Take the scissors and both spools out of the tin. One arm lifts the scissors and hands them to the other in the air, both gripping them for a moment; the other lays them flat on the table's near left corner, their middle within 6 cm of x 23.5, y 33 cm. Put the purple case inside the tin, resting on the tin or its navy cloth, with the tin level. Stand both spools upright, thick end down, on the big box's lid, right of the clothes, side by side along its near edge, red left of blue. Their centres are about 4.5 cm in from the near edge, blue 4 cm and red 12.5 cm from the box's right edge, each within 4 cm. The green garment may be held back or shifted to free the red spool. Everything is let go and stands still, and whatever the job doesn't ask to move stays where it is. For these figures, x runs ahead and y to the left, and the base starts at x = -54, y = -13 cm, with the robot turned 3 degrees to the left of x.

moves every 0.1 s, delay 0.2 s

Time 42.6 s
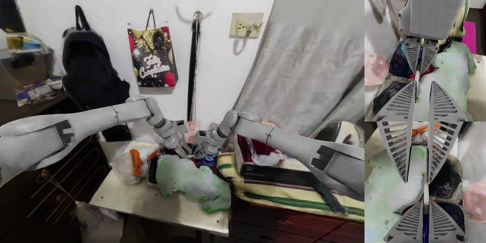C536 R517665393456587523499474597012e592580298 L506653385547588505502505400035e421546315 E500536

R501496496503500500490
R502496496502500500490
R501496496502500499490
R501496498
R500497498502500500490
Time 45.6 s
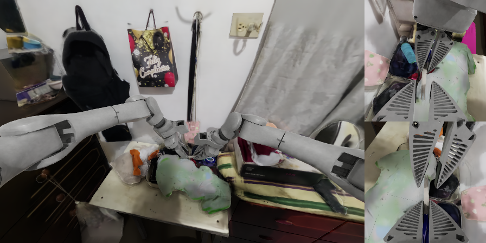C536 R517659387456585528497467594012e600580293 L506653386547588505502505400035e422547315 E500536

L508513502500502501500
L506511502
L504505502
L502502501
L500501501501501500492
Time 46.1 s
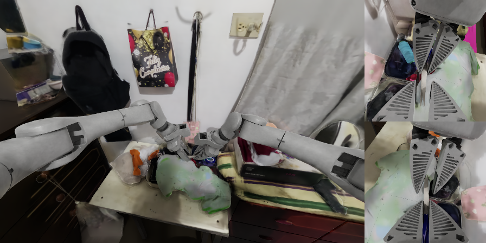C536 R517659387456585528497467594012e600580293 L509659386546588504501504400035e426549317 E500536

L500500501501501500492
L500500501501500500484
L500500502501500500484
L499500501500500500488
L499500501500500500491
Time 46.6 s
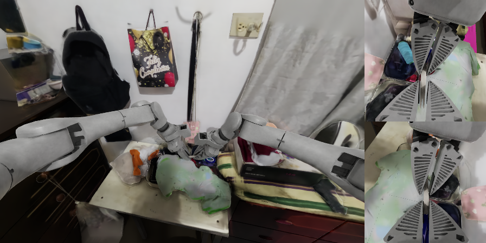C536 R517659387456585528497468595012e600580293 L509659386547588504501504400016e426549316 E500536

L500500501500500500495
L500500501500500500495
L499500501500500500495
hold
hold
